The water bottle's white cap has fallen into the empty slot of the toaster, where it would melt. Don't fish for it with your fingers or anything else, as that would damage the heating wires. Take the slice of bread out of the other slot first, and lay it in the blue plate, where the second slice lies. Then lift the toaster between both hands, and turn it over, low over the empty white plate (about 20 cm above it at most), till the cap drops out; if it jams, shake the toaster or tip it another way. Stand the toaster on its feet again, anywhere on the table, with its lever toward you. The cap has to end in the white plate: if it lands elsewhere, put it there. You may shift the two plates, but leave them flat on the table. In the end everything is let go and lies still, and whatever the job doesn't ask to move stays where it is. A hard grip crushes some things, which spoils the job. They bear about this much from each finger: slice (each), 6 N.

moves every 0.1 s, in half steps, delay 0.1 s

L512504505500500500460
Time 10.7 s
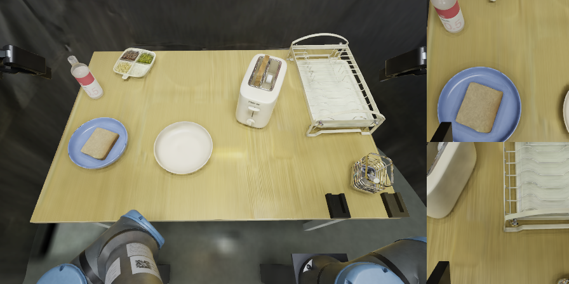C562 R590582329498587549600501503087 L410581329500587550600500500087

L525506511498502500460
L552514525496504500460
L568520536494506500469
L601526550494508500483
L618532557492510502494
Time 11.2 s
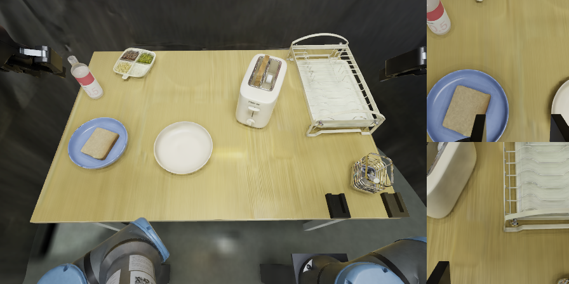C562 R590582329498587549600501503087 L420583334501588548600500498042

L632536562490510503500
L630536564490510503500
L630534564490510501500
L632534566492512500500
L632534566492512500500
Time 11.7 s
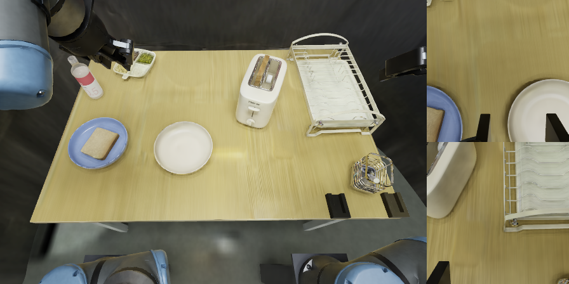C562 R590582329498587549600501503087 L452592350504591541599501488039

L632534564492510502500
L630534564490510503500
L632534564490510503500
L632536566490512501500
L632536564492510500500
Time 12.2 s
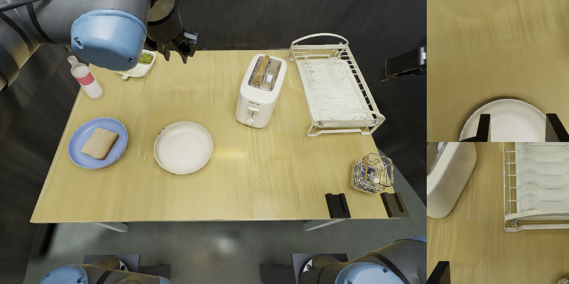C562 R590582329498587549600501503087 L479599363505594534598502480039

L632536564490510503500
L632536564490510503500
L634536564490512503500
L632538564492512500500
L632536562490510503500
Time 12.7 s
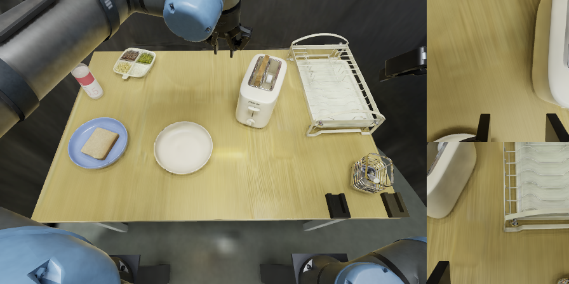C562 R590582329498587549600501503087 L510607378507596527596501472039

L630536562490510503500
L613532553492508502500
L595528546494508500500
L564520530494506500500
L547514523
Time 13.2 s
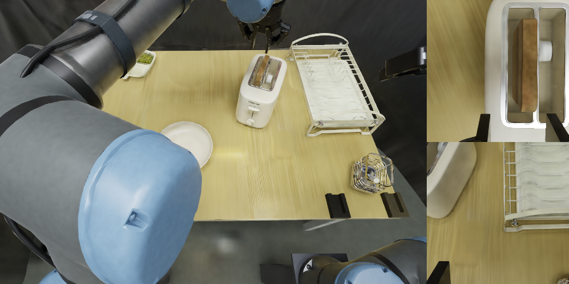C562 R590582329498587549600501503087 L535614390507598521594501465039

L521510509
L510506503
hold
hold
hold
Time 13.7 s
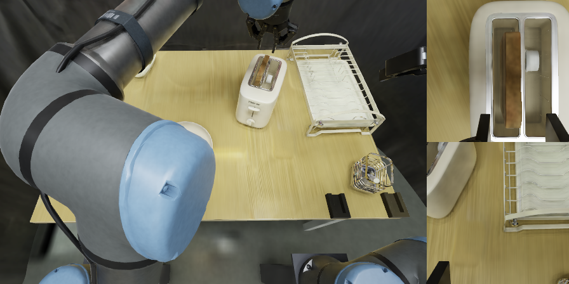C562 R590582329498587549600501503087 L540615392507598519593500464039

L502510504
L502520506
L503548514
L503570518
L505592524
L505596524
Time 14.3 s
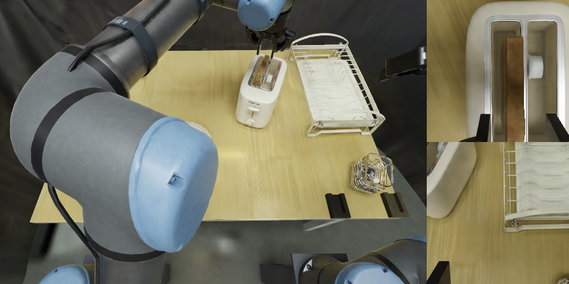C562 R590582329498587549600501503087 L540624395507598520593500464039

L505588522
L503576518
L503556512
L500542508
L500520504
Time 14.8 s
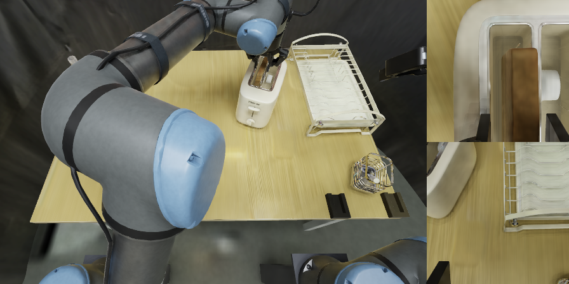C562 R590582329498587549600501503087 L542641399507598520593500464039

L500510502
hold
hold
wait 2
L498500500500500500478
L498498500500500500478
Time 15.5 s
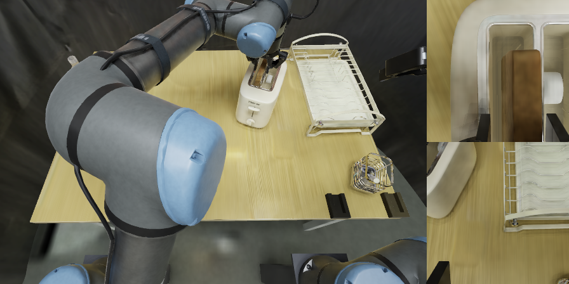C562 R590582329498587549600501503087 L542643399507598519593500464038

L500498500500500500479
L500496500500500500494
L500488500
L498482500
L496460500
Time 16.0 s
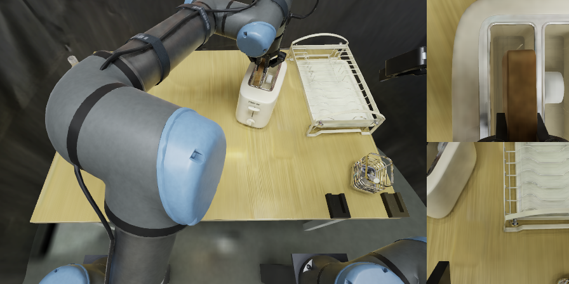C562 R590582329498587549600501503087 L541642399507598519593500464017

L496442502
L498418502
L498408502
L498410500
L498422500
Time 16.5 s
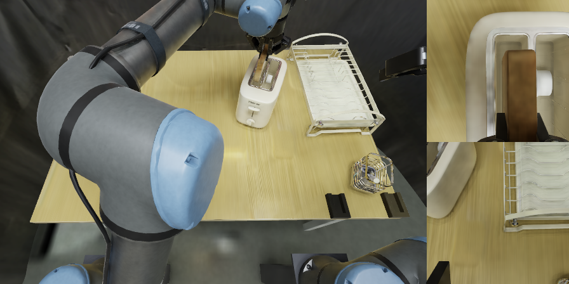C562 R590582329498587549600501503087 L541625399507598519593500464017

L500446500
L500462500
L500482500
L500490500
hold
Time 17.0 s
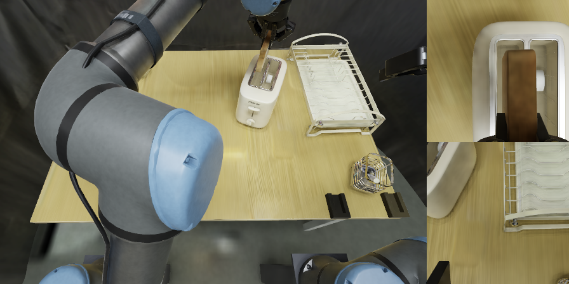C562 R590582329498587549600501503087 L541618399507598519593500464017

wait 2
L490498497500500502500
L479498491502498504500
L451500481505498512500
L430500476505498518500
L398500464508498526500
L379500457510496527500
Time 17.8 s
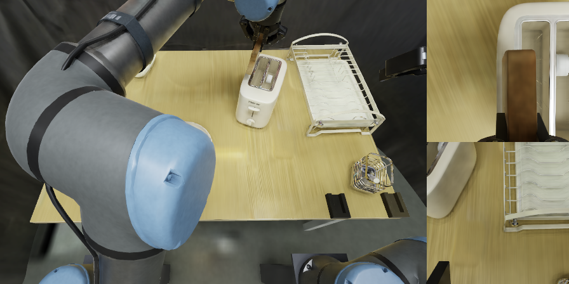C562 R590582329498587549600501503087 L531618396499598521593509465017

L361502450510494531500
L359502450510494531500
L357512448510496533500
L359518448510496531500
L361526448510496531500
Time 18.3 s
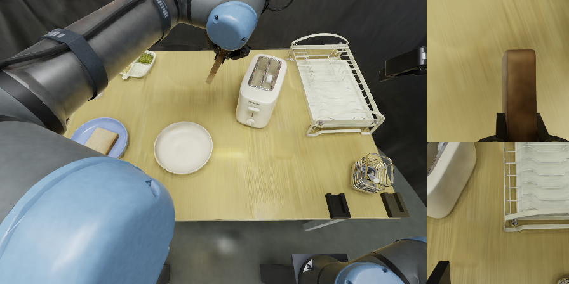C562 R590582329498587549600501503087 L500620384474592528589534470017

L363530448510496529500
L363536446510496529500
L363538446508496530500
L365542448508494530500
L365544448508496528500
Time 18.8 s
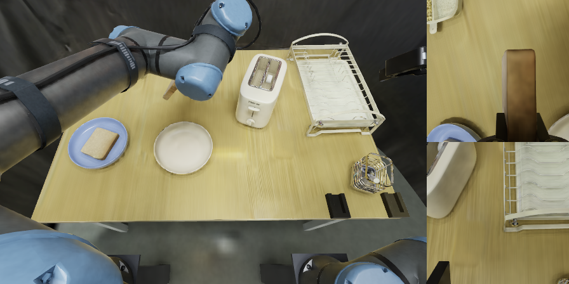C562 R590582329498587549600501503087 L469628372452582533579556476017

L367546448510496527500
L367548446508496528500
L373550447508496528500
L375550449508496526500
L381550453507496524500
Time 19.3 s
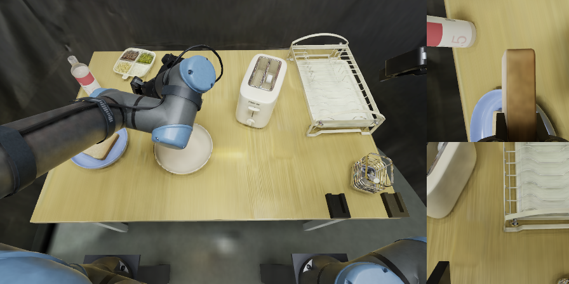C562 R590582329498587549600501503087 L439639360435567536566573483017

L383550455505496524500
L391550458505496522500
L397550460505498522500
L406552464505498518500
L412552465503498518500
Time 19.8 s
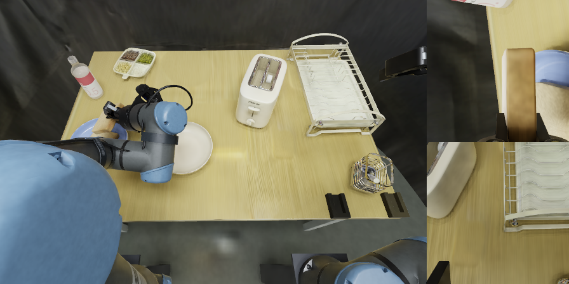C562 R590582329498587549600501503087 L414650351424552538552584489017

L424552472503498514500
L433556478503498512500
L453560489500498506500
L468564496
L484552501
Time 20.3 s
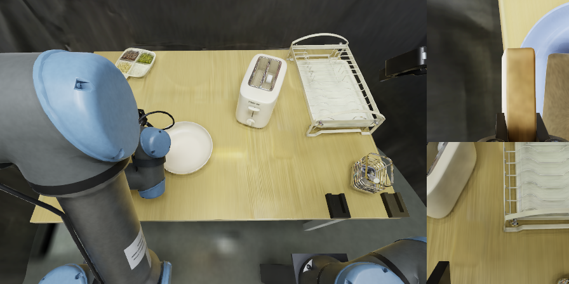C562 R590582329498587549600501503087 L398663346419544538545589491017

L488538503
L494518502
L498508500
hold
hold
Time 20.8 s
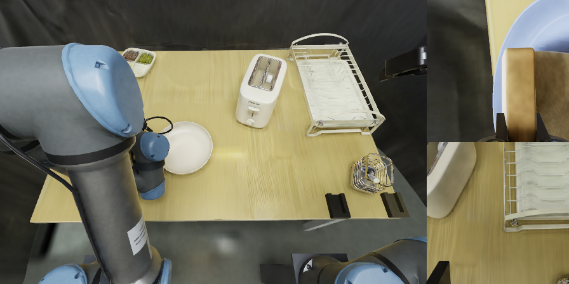C562 R590582329498587549600501503087 L396669346419545537545589491017

R500500500500500500460 L500502500500500500518
R500500500500500500460 L500504500500500500518
R500500500500500500460 L512502497500500500518
R500500500500500500460 L522498495500500500505
R500500500500500500460 L550488491
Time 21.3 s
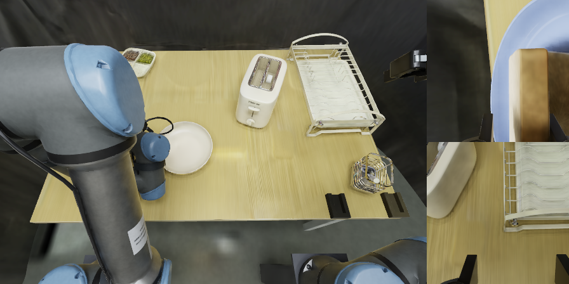C562 R590582329498587549600501503050 L397669346419545537545589491035

R500500500500500500460 L567482488500502500500
R500500500500500500470 L588456503500516496500
R500500500500500500485 L591436519498530494500
R498506504502496498495 L600412538493546488464
R494510508504494496500 L603408544491554486464
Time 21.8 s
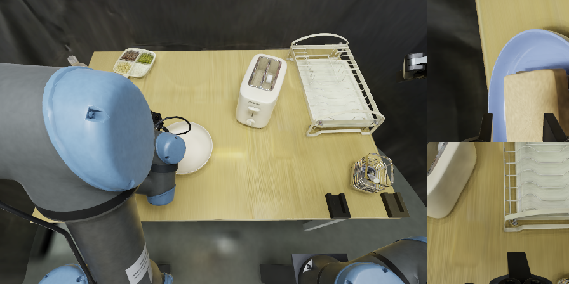C562 R590582329498587549600501503000 L417659348427548549546587482034

R487526521508484492500 L611414552485560481466
R482536529509478489500 L617428553481562481481
R475556544513466485500 L619446555475562479495
R469566550517460481500 L619456553475562479500
R461578558521454477500 L617468553473562478500
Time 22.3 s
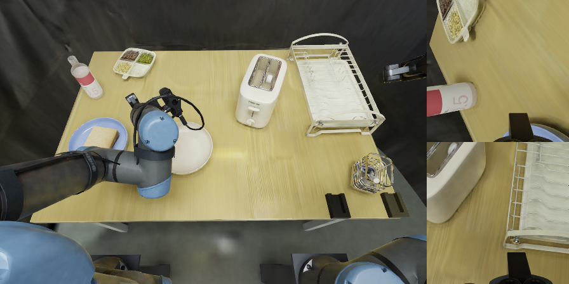C562 R587589335496583555598492520000 L441645359461565566542576450000

R460580561521452477500 L619472551473564478500
R460582564521450475500 L619478553479566477500
R460584564521450477500 L623480553483566477500
R460584562523450475500 L625484555491566477500
R460584562523452477500 L625486555495566476500
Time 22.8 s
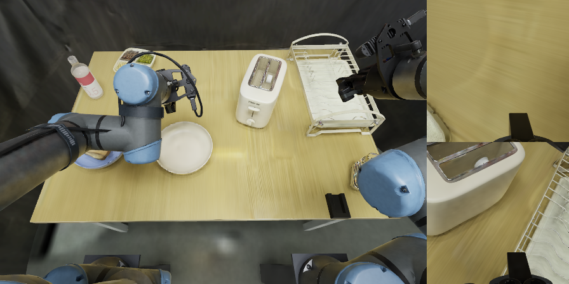C562 R577607350487574566580469551000 L469639371508579561520558421000

R460584562521450475500 L625490555501568476500
R460584562521450477500 L625490555505566476500
R462580560521452477500 L623492555506566474500
R463578556521454479500 L621492555508564473500
R469564546515464481500 L605494546507558476500
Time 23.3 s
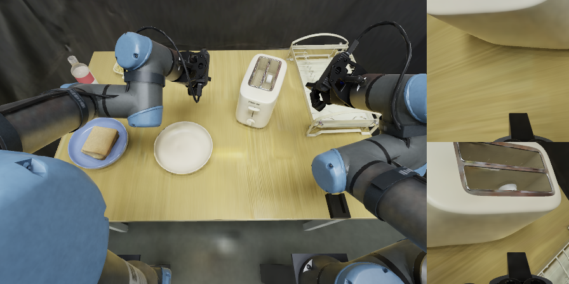C562 R567627366472565571544444570000 L500636385556571543486559421000

R474554538513470483500 L592494539507548480500
R483534525509480489500 L562496524503532488500
R489522519506486494500 L541498518504522492500
R496508508502494498500 L516500507500510496500
R498504504 L508500504
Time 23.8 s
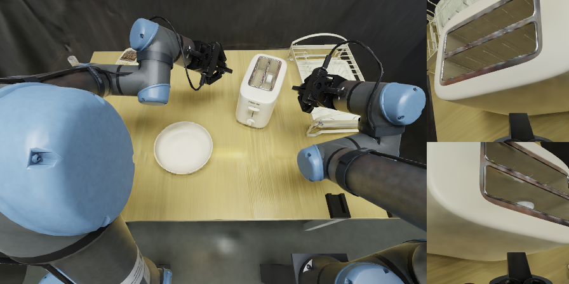C562 R563635371466563570528436572000 L514636390572563529473564428000

hold
hold
hold
R500508502 L502506504
R500516506 L504514506
R503536514 L509534512
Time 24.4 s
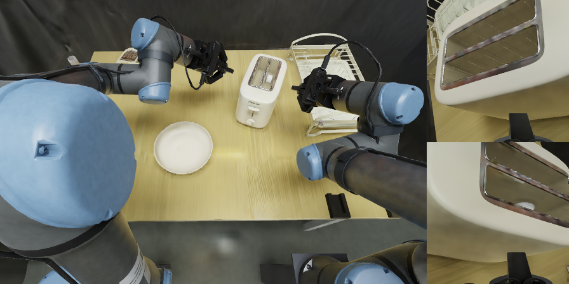C562 R563636372466563570528436571000 L515636391573563528473564428000

R503550522 L513550517
R506574532 L518574525
R504586538 L522588531
R504600542 L524600533
R503600544 L526602535
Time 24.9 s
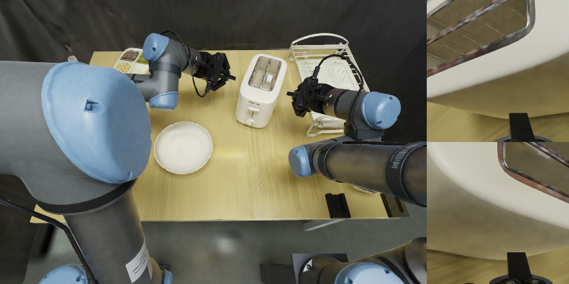C562 R564651378466563570528436572000 L518651395573563528473564428000

R498590538 L528590526
R492574533 L529576518
R487550521 L524550505
R483532515 L522534499
R486514509 L516514495
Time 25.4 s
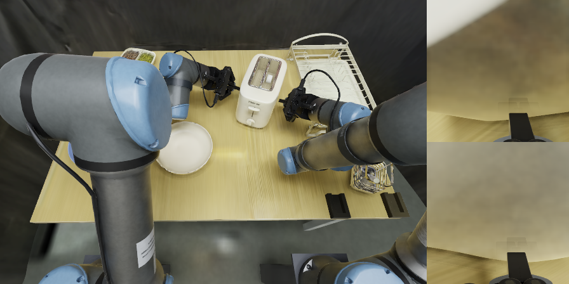C562 R563668385466563570527436572000 L524668400573563528473564428000

R488504507 L512508495
R494500504 L506500498
R494498502 L506500498
R496498502 L504502498
hold
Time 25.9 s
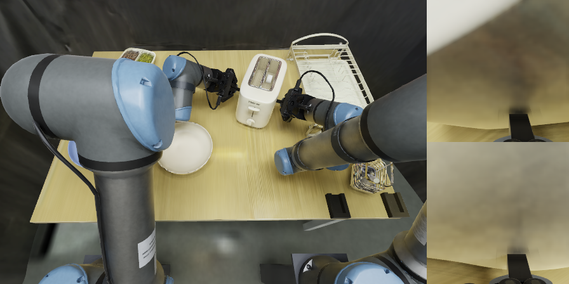C562 R561669386466563570527436572000 L526669399573563528473564428000

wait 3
R498494502502498500500 L504498498
R496492502 L506494498
R494484502 L508488496
R494480502 L508482496
R494468502 L510466495
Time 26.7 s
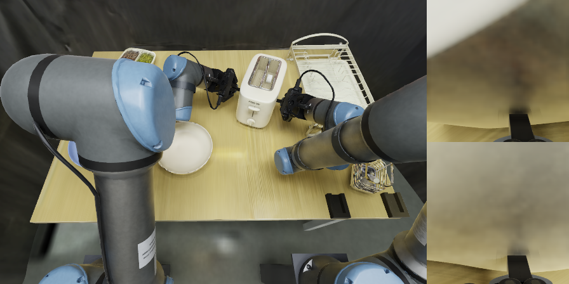C562 R561668386466563570527436572000 L526668399572563528473564428000

R494460500 L510458495
R492436500 L510434495
R492420500 L510420493
R492416500 L510414493
R492424500 L510422493
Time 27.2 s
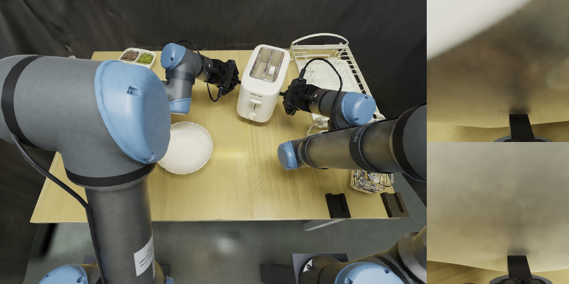C562 R561657386466563570527436572000 L526658399572563528473563428000

R492444502 L510444495
R490460505 L510458495
R490480503 L510478495
R492488502 L510486495
R492492500 L510492495
